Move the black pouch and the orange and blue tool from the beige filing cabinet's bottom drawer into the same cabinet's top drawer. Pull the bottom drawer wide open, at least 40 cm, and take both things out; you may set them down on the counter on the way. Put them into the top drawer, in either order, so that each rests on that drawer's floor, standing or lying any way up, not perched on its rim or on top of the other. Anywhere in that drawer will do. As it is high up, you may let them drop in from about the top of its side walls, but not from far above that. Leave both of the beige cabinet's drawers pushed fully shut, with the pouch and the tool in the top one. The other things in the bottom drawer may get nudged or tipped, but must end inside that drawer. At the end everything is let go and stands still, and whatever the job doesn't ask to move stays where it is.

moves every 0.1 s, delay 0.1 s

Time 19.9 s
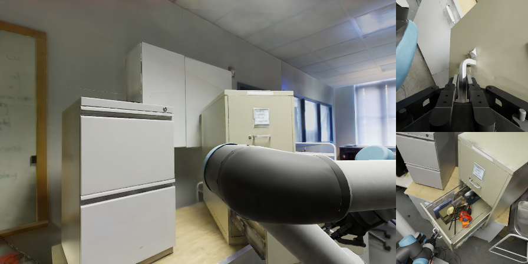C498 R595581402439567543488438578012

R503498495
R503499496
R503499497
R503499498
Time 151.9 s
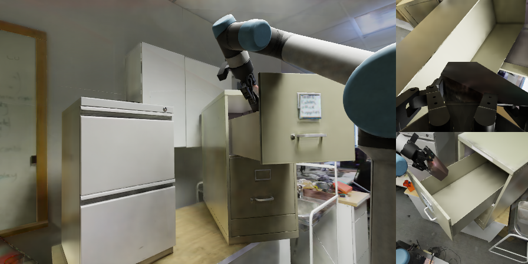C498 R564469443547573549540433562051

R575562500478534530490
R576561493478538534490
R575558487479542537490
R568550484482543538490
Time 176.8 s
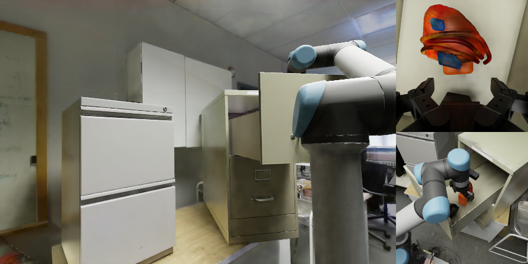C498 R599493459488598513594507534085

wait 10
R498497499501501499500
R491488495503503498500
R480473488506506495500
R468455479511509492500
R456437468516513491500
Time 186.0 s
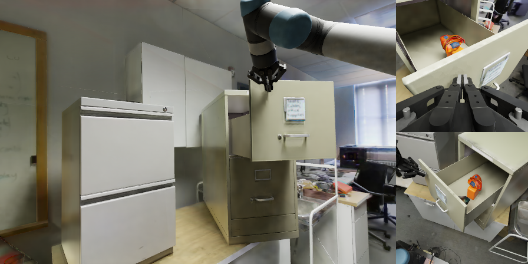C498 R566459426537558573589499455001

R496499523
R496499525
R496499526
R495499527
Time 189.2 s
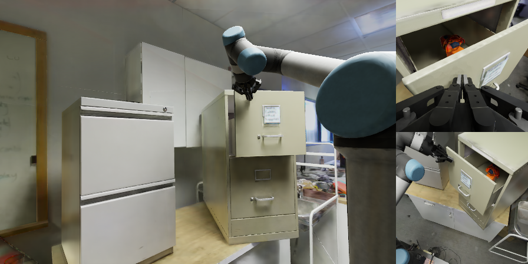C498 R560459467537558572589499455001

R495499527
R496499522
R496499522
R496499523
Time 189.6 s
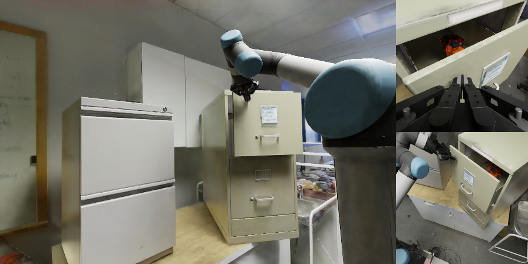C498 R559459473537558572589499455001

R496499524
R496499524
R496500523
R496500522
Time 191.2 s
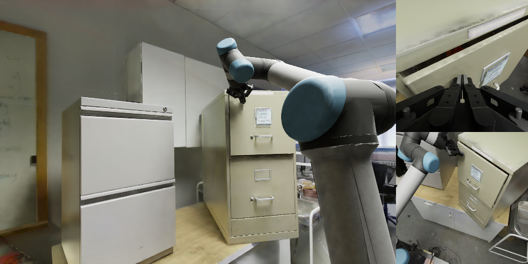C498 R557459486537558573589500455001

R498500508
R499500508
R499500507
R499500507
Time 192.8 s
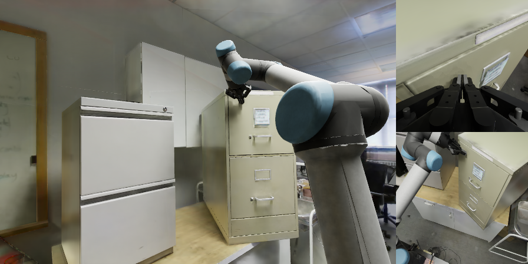C498 R556459490537558573589500455001

R499500503
R499500502
R499500502
R499500502
R499500502
R499500502
R500500502
R500500502
R499500502
R499500502
R499500503
R499500504
R499500504
R499500504
R499500503
R500500503
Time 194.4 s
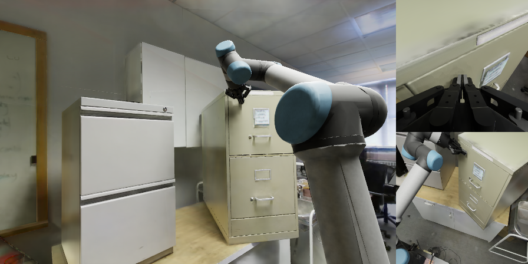C498 R556459490537558573589500455001

R500500502
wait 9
R500500503
R499500504
R499500504
R499500504
R499500504
R499500504
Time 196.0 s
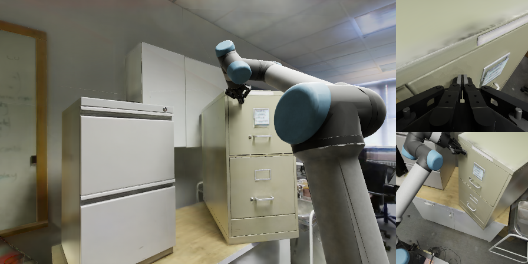C498 R556458490537558572589499455001

R499500504
R499500504
R499500504
R499500504
R499500504
R499500504
R499500504
R499500504
R499500504
R499500504
R497497500
R495493496
R493489492
R492486488
R491485486
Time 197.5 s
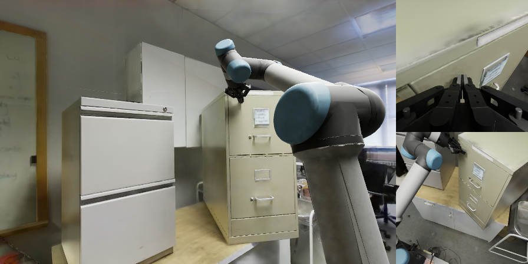C498 R555457489537558573589500455001

R492486487
R491486486501500500540
R491486486501500500540
R491486485500500500540
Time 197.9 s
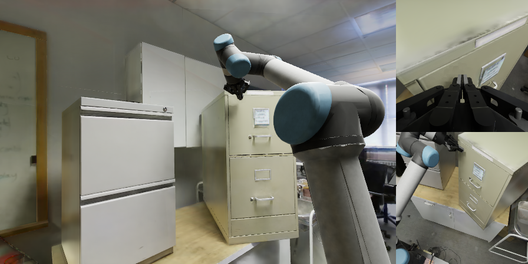C498 R554453486537558573589500455001

R491485484500500500540
R491485485500500500540
R491485485500500500540
R491485485500500499540
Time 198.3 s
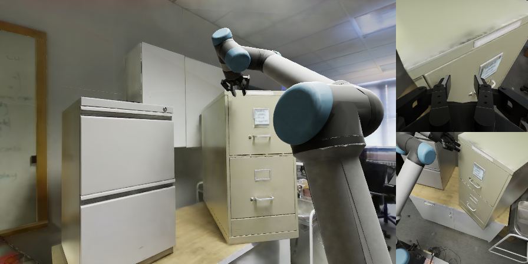C498 R552450482537558573589500455041

R490485484500500499540
R491487486500500499540
R493491490500500500529
R495494494500500500516
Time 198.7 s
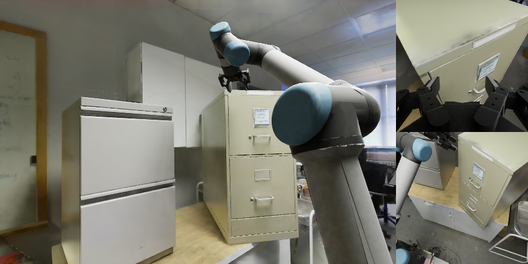C498 R550446478537557573589500455079

R497497497500500500506
R498499499
hold
hold
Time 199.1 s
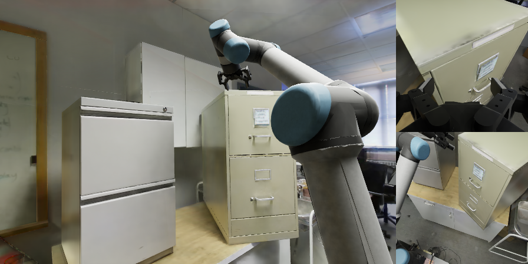C498 R549445478537557573589500455085

hold
hold
hold
hold
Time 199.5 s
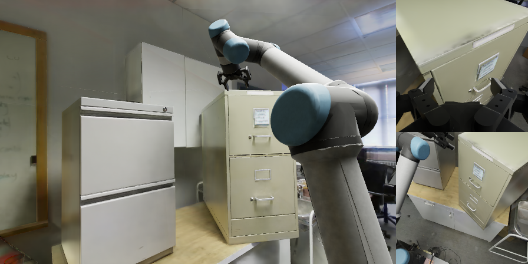C498 R549445478537557573589500455085

hold
hold
hold
hold
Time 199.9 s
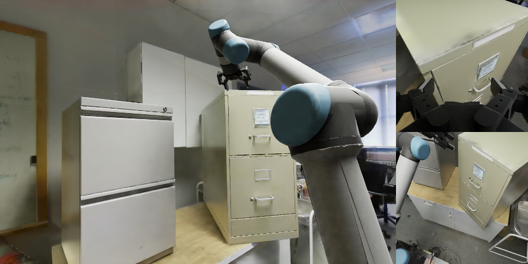C498 R549445478537557573589500455085

hold
hold
hold
hold
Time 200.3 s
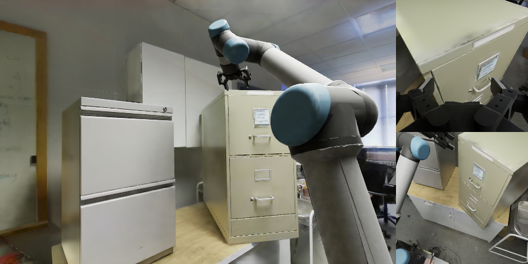C498 R549445478537557573589500455085

done
